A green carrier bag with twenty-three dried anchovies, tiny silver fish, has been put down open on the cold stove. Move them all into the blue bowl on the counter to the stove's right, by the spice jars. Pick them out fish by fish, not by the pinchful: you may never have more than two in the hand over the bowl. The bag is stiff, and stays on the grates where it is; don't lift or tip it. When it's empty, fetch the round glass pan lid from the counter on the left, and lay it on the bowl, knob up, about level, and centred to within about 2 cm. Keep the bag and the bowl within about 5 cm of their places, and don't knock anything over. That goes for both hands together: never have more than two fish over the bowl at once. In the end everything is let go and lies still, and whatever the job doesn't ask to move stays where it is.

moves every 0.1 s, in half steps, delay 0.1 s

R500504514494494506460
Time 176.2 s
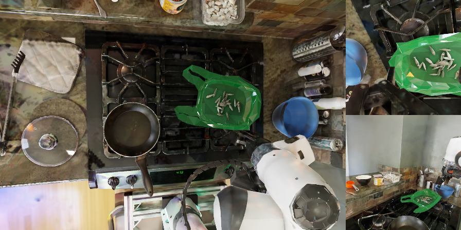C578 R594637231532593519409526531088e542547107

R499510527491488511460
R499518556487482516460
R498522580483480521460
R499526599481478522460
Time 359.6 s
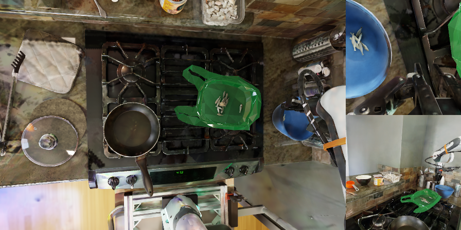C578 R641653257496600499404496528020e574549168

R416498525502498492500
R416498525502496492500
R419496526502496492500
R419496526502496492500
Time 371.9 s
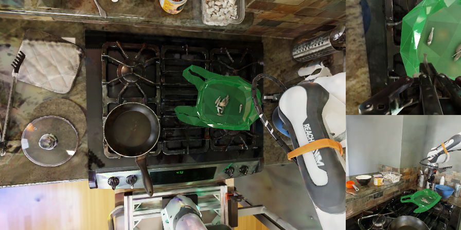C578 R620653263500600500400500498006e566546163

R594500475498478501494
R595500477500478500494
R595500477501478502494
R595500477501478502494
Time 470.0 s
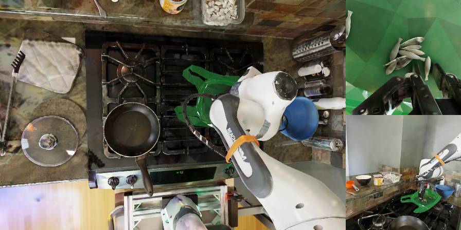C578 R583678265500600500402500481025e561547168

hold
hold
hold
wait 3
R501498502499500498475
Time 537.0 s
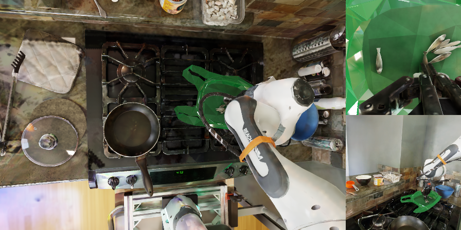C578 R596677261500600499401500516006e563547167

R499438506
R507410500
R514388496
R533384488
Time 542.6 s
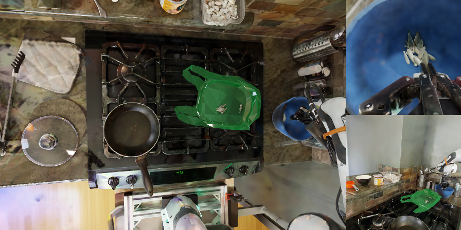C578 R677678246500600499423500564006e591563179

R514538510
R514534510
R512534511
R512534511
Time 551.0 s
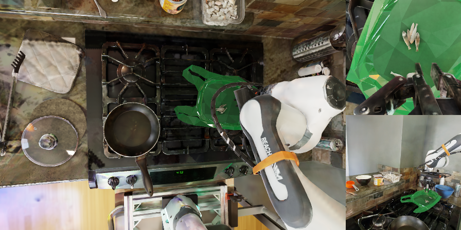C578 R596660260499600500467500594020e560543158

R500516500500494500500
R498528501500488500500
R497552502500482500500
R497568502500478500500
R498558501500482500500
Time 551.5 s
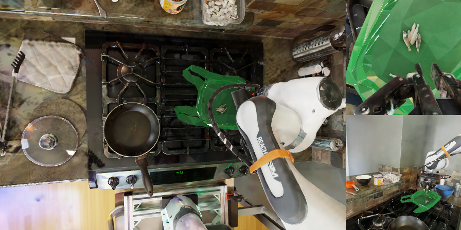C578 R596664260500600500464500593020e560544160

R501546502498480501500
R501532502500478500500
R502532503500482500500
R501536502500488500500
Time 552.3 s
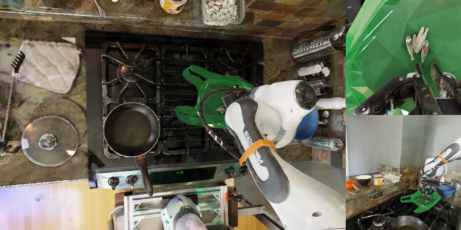C578 R596676260500600500455501589020e562546166

R502500503
R502502503
R502506503
R502508503
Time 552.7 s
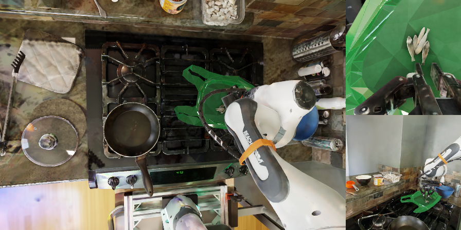C578 R596676260500600499454501589020e562546166

R502510503
R502510503
R502508503
R497506499
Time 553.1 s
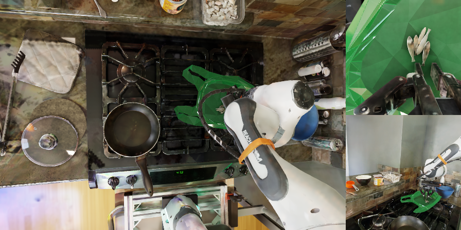C578 R596677260500600499453501588020e563546166

R493504497
R489502495
R484502494
R482500491
R479500490
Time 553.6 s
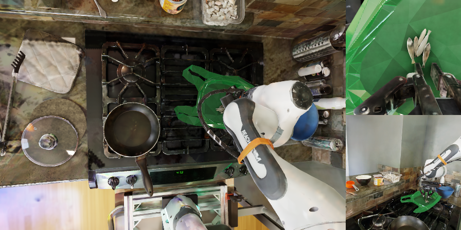C578 R595678260500600499453501588020e563547167

R481500489
R482500488
R485500488
R485500488
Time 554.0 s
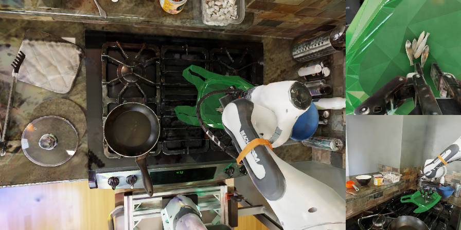C578 R594678260500600500452501588020e562546166

R486500490
R488500489
R488500489
R490500492
R494500494
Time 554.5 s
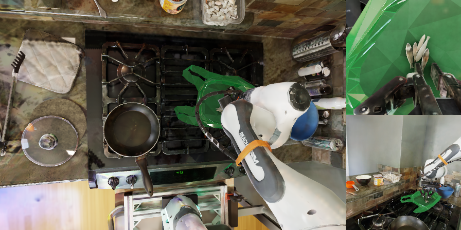C578 R593678259500600500452500588020e562546166

hold
hold
hold
hold
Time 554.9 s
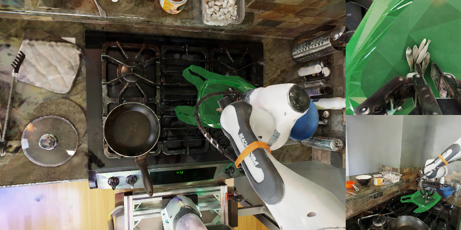C578 R592678258499600500453500588020e562546165

hold
R501500502500500500480
R501500502500500500480
R501500502499500498483
R501500502499500498492
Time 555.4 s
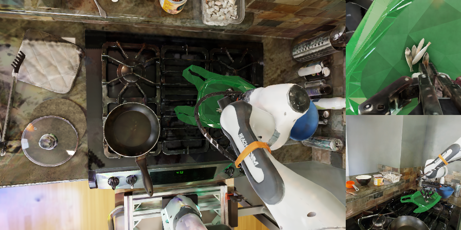C578 R592678259499600500453500588007e562546165

R503498501499500498493
R504498502499500498494
R504498502499498498494
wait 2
R504498502
R504498502
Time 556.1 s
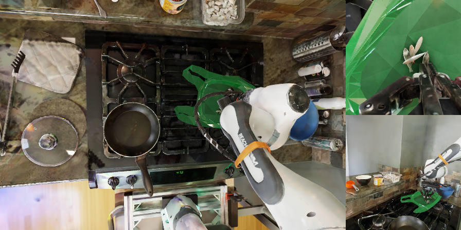C578 R592678259499600500453500588006e562546165

R504490502
R504480502
R503456501
R502436499
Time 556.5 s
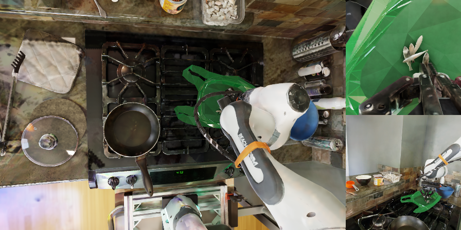C578 R592677259500600500452500588006e561546165

R509408496
R519390492
R538388489
R557394484
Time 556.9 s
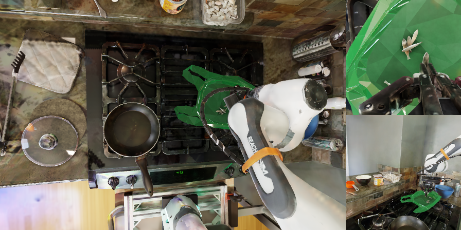C578 R594666259500600499453501588006e560544160

R548428485
R533460488
R514486493
R506498494
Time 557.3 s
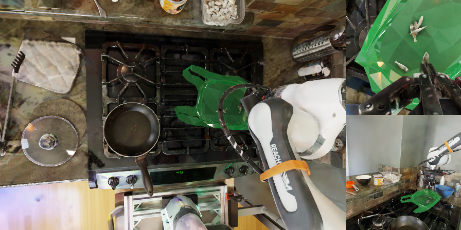C578 R599655258500600500454500589006e559542155

R503500498
hold
hold
hold
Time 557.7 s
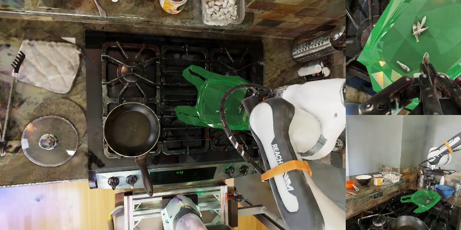C578 R600655257500600499452501588006e559542155

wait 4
R512500499501504502494
R527498497
R554496490501506502494
R575494486501506502494
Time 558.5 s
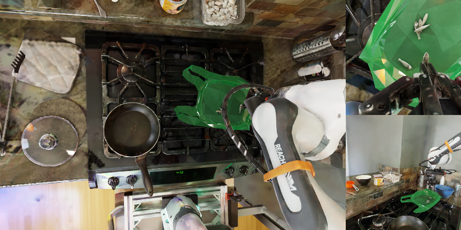C578 R602654257500600499453501588006e560543155

R589494486501506502494
R594496485501506502494
R595498487501506502494
R592500489499506503494
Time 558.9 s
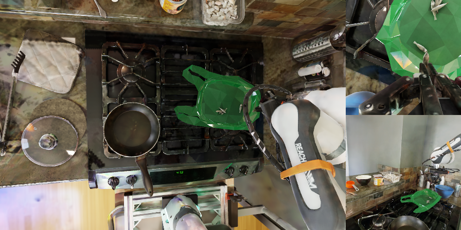C578 R616653254501600500456500590006e562543155

R592502489499506503494
R590502490499506503494
R591502492501508502494
R591502492501508502494
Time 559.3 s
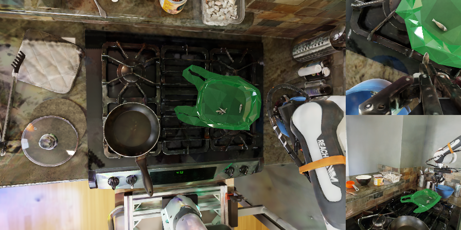C578 R630652250501600499458501591006e566544158

R591502492502506503494
R591502492502506503494
R592502494502506503494
R592502494502506503494
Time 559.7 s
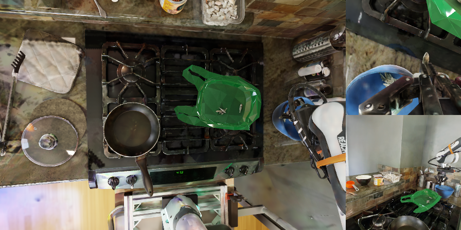C578 R644652247501600499461501592006e570546161

R593506495502506503494
R593510495502506503494
R592524497501508502494
R590534498501508502494
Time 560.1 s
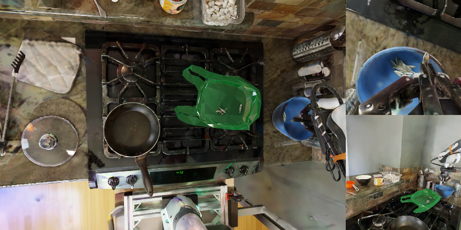C578 R658653244501600499464501593006e576549165

R579554500501506502494
R572566503501506502494
R558580504
R549588508
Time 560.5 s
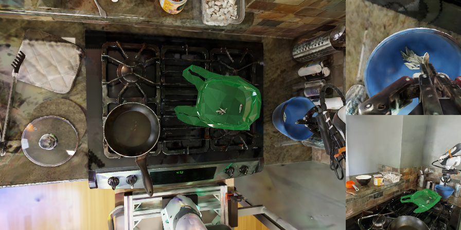C578 R669660242499600498467502594006e582554170

R535590513
R524582515505502497494
R517568515505502497494
R513554516506502498494
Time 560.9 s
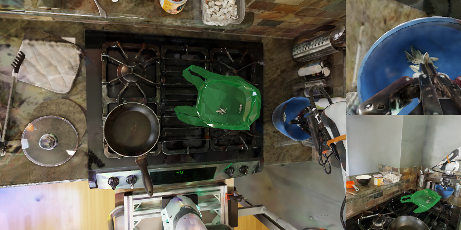C578 R673673241498600497468502595006e587559175

R512542514506502498494
R511534512508502497494
R511528512507502496494
R509524513507502496494
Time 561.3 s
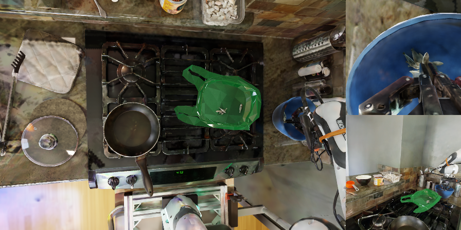C578 R674680241498600497468502595006e589561178

R506522513505500497494
R505522511505502497494
R505518511505502497494
R507516510507502496494
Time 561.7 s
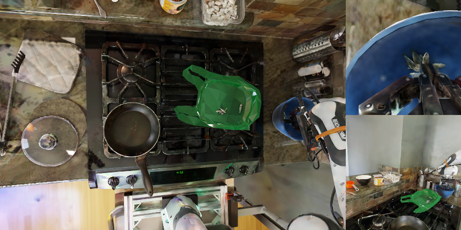C578 R674683242498600497468502595006e590563179

R507514510508502497494
R505510511508502497494
R504506509506502498494
R504504509505502497522
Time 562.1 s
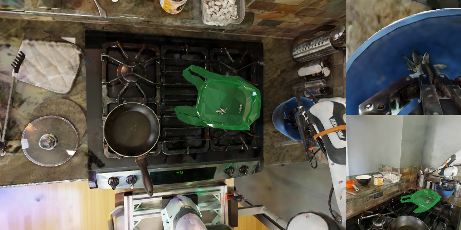C578 R674685242498600497468502595006e591563179

R504502509505502497522
R504502509505502497521
R503502508505500497512
R502504503
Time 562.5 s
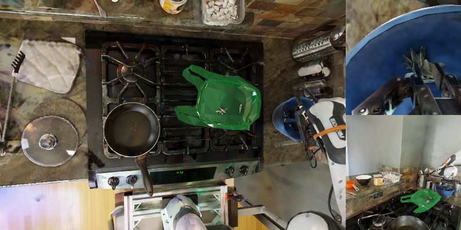C578 R674685243499600499468501595026e591563179

hold
R496502498
R496500498
R496498498
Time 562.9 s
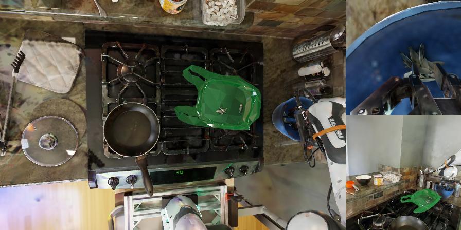C578 R675685243500600500468500595028e591564179

R497496499
R497496499
R497496499
R497496499
R497496499
R497496499
R497496499
R497496499
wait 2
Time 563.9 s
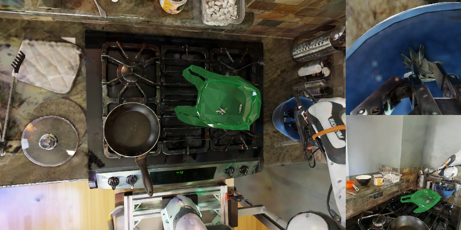C578 R675685243500600500468500595028e591563179

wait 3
R502486499
R502472499
R502432499
R498396497
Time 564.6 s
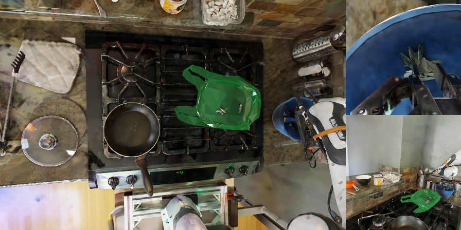C578 R675683244500600501468499595028e590562178

R487370494
R478358493496504501500
R462376494494504502500
R452398493493508500500
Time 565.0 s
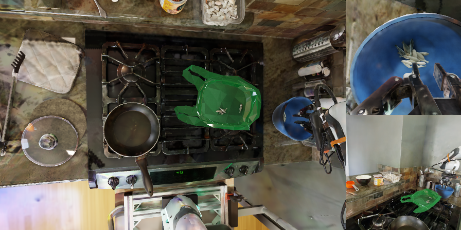C578 R672666245499600503468497595028e585556173

R438428493492508498500
R427450491492508498500
R414472490490508499500
R408482489490510499500
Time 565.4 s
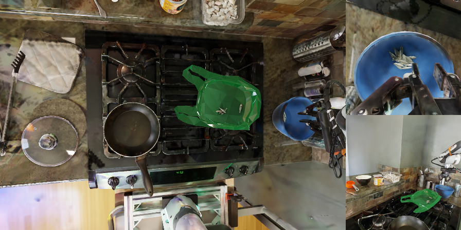C578 R663654247499600504470496595028e578551168

R406490489492510498500
R406494489492510498500
R407496490492508496500
R410498491494508494500
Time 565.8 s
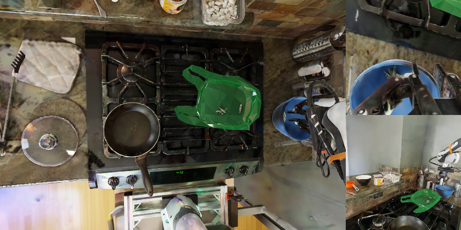C578 R648653248497600502472497596028e572547163

R412498494496510493500
R413500496497510492500
R414498497497510492500
R415498499497510492500
